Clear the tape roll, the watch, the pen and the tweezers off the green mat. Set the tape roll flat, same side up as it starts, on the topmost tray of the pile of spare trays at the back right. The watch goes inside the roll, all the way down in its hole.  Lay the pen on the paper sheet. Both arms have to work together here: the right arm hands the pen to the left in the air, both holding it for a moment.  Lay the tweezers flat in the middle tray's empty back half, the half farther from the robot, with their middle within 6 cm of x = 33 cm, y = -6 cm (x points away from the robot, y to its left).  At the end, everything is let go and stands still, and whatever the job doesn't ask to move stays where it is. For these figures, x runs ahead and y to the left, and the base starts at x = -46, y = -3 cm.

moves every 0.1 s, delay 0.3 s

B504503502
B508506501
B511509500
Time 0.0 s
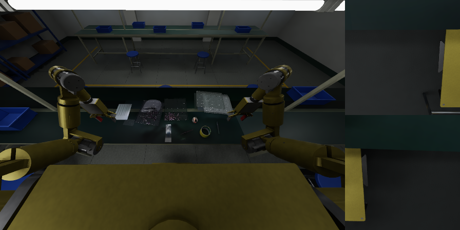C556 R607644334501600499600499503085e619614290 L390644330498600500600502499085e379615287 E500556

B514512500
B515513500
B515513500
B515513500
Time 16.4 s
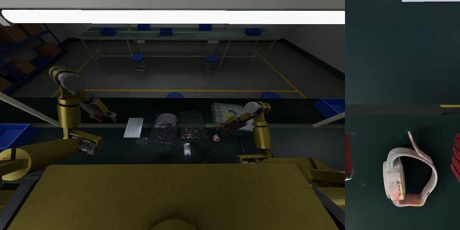C555 R602692337475597506593526473058e614636264 L391646335498600500600502498084e380617292 E500556

hold
hold
hold
R499502497500501500495
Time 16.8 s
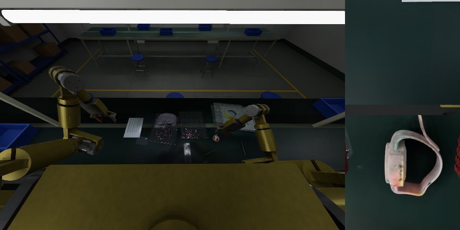C555 R600693335473596504595527483060e621636261 L391646335498600500600502498084e380617292 E500556

R497504495500501500495
R494507490500500501495e512501487
R493508488500500501492e515501483
R495511487500500499492
R493513490500501499492
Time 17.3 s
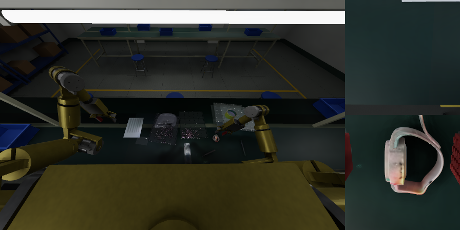C555 R599694334473596504595527482055e621636259 L391646335498600500600502499084e380617292 E500556

R493515494500500500492
R495517498500500501492e511498494
R497512499500500500492e515497497
R500507499
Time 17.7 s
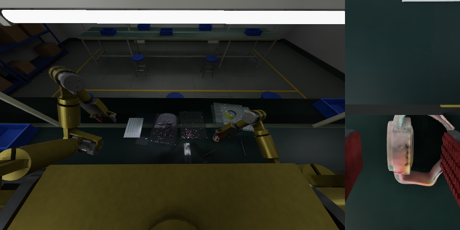C555 R596699329474596505595527482044e624637254 L391646335498600500600502498084e380617292 E500556

R499503500500500500492
R500500499500500500495
R500500500500500500492
R500500500500500500492
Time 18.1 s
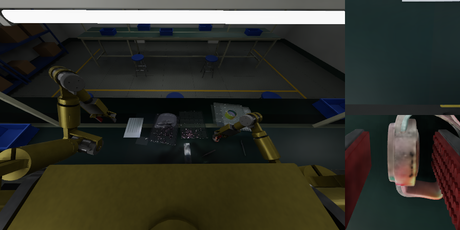C555 R595703329473596505594527482034e626637252 L391646335498600500600502498084e380617292 E500556

R500500500500500500495
R500500500500500500492
R500500500500500500492
R500500500500500500495
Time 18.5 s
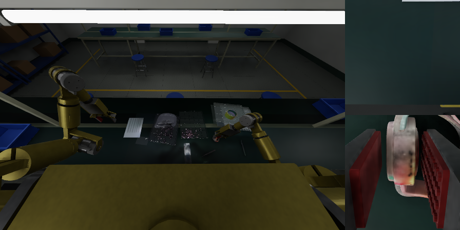C555 R595704329473596505594527482021e626637252 L391646335498600500600502498084e380617292 E500556

R500500500500500500493
R500500500500500500495
R500500500500500500495
R500500500500500500506
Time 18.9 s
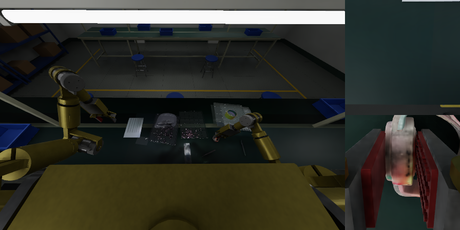C555 R595704329473596505594527482016e626637252 L391646335498600500600502498084e380617292 E500556

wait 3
R500494501
R501488501
R504476505
R506466508500502500500
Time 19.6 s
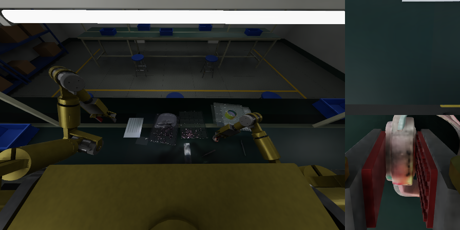C555 R595703329473596505595527482016e626637252 L391646335498600500600502498084e380617292 E500556

R515466521500512500500
R523470530500520500500e502492521
R531478538501529500500e496494519
R535485542501537500500
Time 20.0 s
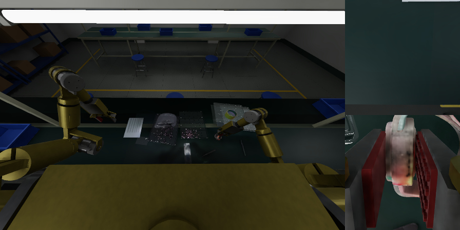C555 R597693331474596505594527477016e627635257 L391646335498600500600502498084e380617292 E500556

R536487544500540500500
R536487545500539500500
R535487544501539500500
R536486545501539500500
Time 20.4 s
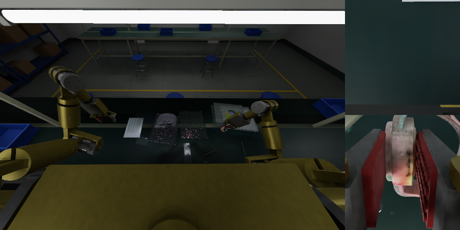C555 R611685347480597517572526436016e624633265 L391646335498600500600502498084e380617292 E500556

R534489543500537501500
R534491543500538500500
R533495541500536500500
R530498538500533500500
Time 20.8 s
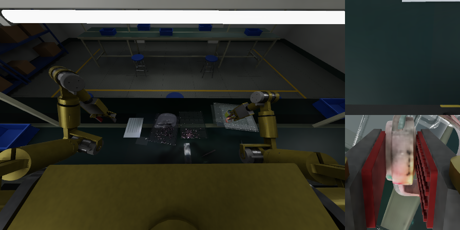C555 R627680366494597525522526406016e619628278 L391646335498600500600502498084e380617292 E500556

R524502529500525500500
R518505523500517500500
R511507513500510500500
R504507503
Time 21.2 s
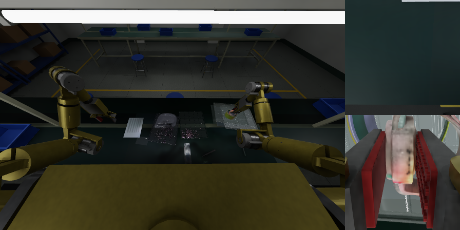C555 R641679383508597525472526408016e615618292 L391646335498600500600502499084e380617292 E500556

R501503501
hold
hold
hold
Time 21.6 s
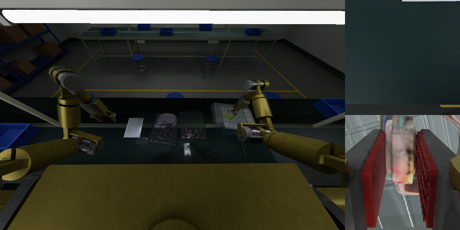C555 R644681389511596524461527412016e615614296 L391646335498600500600502498084e380617292 E500556

R500502499
R500504499
R500509499
R501512499
R501514499
R500515500
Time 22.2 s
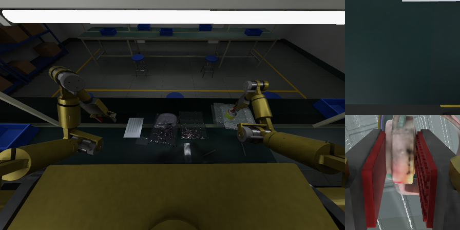C555 R645682389511596525461527412016e615614296 L391646335498600500600502498084e380617292 E500556

R500517499
R500518499
R500517499
R500514499
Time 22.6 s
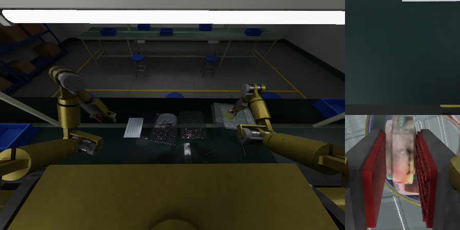C555 R645687389511596525461527412016e615615295 L391646335498600500600502498084e380617292 E500556

R500509499
R500505500
R500502500500500500514
R500500500500500500508
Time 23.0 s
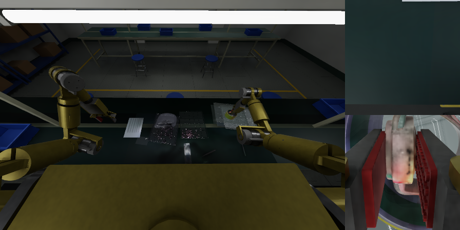C555 R645695388511596525461527412016e616616294 L391646335498600500600502498084e380617292 E500556

R500500500500500500505
hold
hold
hold
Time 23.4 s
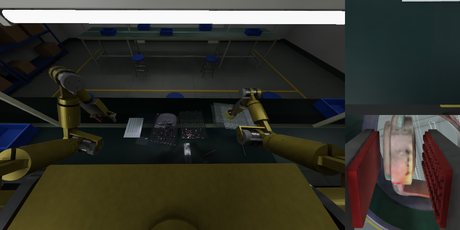C555 R645696388511596524461527412024e616616294 L391646335498600500600502498084e380617292 E500556

R500496499
R499493498
R498483494500501500500
R498474489500502500500
R499476476499509501500
R500480462497515502500
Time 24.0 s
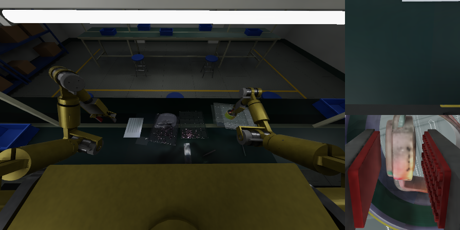C555 R645693387511596524460527412024e615617293 L391646335498600500600502498084e380617292 E500556

R501492451496521503500
R503501443496526503500
R504507440496527504510
R503513438496528505510
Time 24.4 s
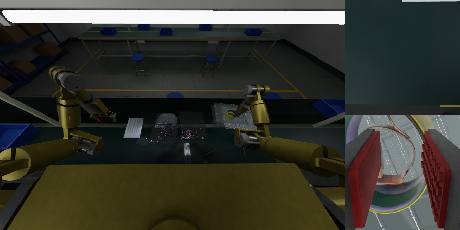C555 R645684374513597519445523420024e611621289 L391646335498600500600502498084e380617292 E500556

R504514439497527505515
R504515438497527505509
R503515440498527506513
R503515438499528506509
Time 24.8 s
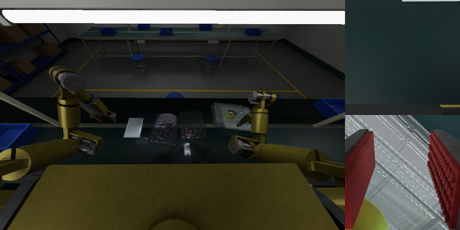C555 R647687348512599507415514449033e604628280 L391646335498600500600502498084e380617292 E500556

R504514441499527506513e492512473
R503513444499525506509e495510474
R504509459499518504508
R502506473500512502500
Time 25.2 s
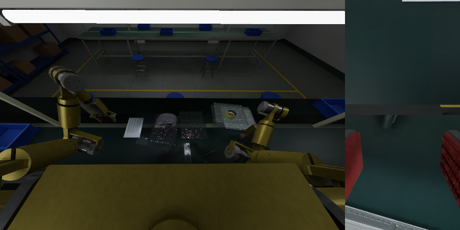C555 R648693322505600501401505488046e598634270 L391646335498600500600502498084e380617292 E500556

R500503488500505501500
R499501497
hold
hold
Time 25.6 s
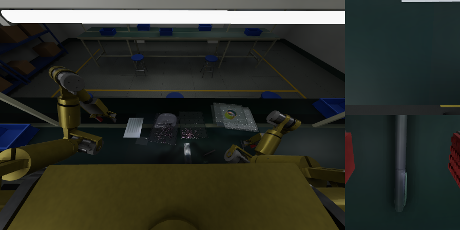C555 R650697306500600499401500512054e596636263 L391646335498600500600502498084e380617292 E500556

hold
R500503498500501500496
R500506496
R499510494500501500495
R498513492500501500492
R498515491500501500492
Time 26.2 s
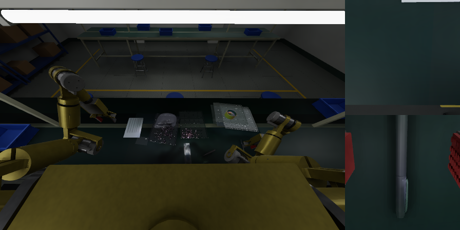C555 R650698305500600499401500513052e595636262 L391646335498600500600502498084e380617292 E500556

R498516492500501500492e499505483
R498516494500501500492e502504485
R499516497500500500492
R500512499500500500492
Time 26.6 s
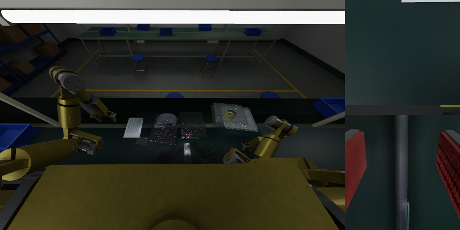C555 R649703303500600500401500514041e593637258 L391646335498600500600502498084e380617292 E500556

R500506499500500500494
R500502500500500500495
R500501500500500500492e505501496
R500500500500500500492e505501497
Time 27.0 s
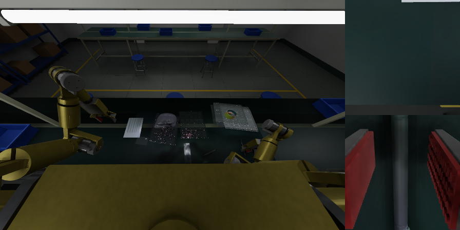C555 R649709302501600500401501515029e594639254 L391646335498600500600502498084e380617292 E500556

R501500499499500500492
R500500500500500500492
R500500500500500500493
R500500500500500500494
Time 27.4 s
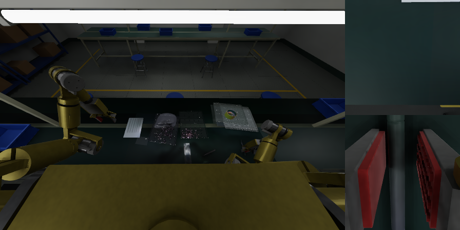C555 R649710301500600500401500515017e594639253 L391646335498600500600502498084e380617292 E500556

R500500500500500500495
R500500500500500500495
R500500500500500500495
R500500500500500500506
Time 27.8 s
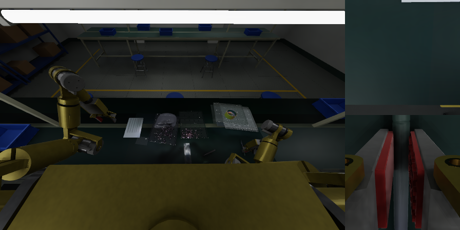C555 R649710301500600500401500515008e594639253 L391646335498600500600502498084e380617292 E500556

hold
hold
hold
hold
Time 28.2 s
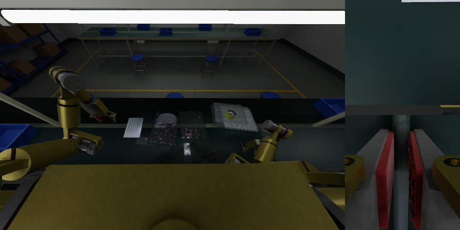C555 R649710301500600500401500515008e594639253 L391646335498600500600502498084e380617292 E500556

hold
R500495500
R499491500
R496483502498500501500
R492475503497499502500
R481472508498495503500 L507501500500497500500e497499501
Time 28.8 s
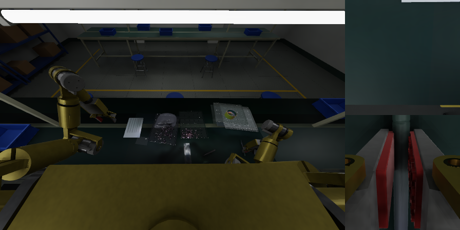C555 R649709301500600499401500515008e595639253 L391646335498600500600502498084e380617292 E500556

R471471511498491503500e499497511 L513502499499494500500e502500501
R458478515499485502500e491499504 L525506497498490500495
R450484517500481502500 L538509497498484499495
R443489517501478502500 L549510496498481499495
